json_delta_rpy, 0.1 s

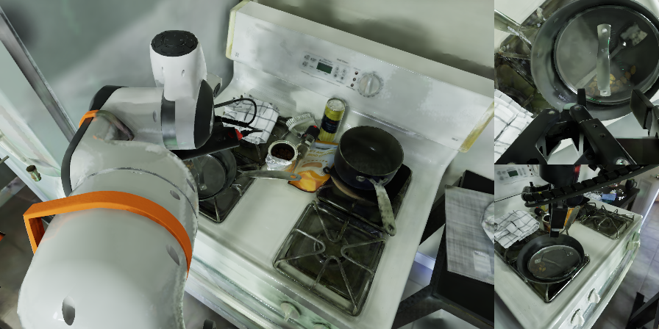R 523 329 181, 15 13 -98, -73 69 -2, 50. Camera 151 -12 797, 52 28 -81, 48 -88 1

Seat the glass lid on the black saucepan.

{"arm": {"position": {"x": -0.5, "y": -0.4, "z": 0.0}, "grip": 0.57}}
